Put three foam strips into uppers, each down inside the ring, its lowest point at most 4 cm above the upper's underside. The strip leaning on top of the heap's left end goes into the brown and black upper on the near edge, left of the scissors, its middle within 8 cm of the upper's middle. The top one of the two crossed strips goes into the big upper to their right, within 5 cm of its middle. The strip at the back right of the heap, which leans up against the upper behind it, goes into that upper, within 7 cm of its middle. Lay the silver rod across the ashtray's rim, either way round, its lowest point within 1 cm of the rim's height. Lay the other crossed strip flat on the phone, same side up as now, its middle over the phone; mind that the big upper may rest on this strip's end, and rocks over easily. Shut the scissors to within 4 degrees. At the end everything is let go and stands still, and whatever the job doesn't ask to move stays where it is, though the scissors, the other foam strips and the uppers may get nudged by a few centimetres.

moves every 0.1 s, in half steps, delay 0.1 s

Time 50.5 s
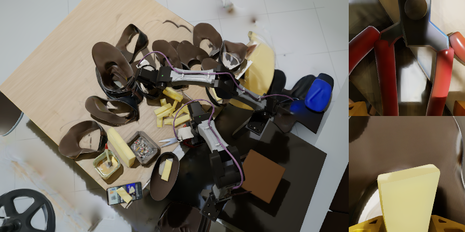C575 R468803383468583545578497562029 L522812312487599496470500595062

R478480506500496510500 L496500502
R478472504500496512514
R480474504498496510508
R482456504498498510500
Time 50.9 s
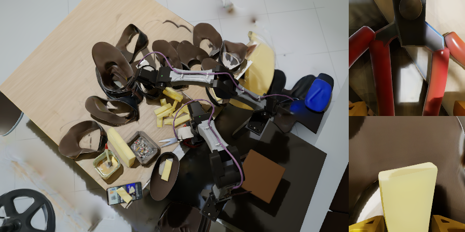C575 R468805383468583545578497562033 L522812312486599497470499595062

R484436502498498508500
R494424496498498508500
R508430486
R520446482496496496500
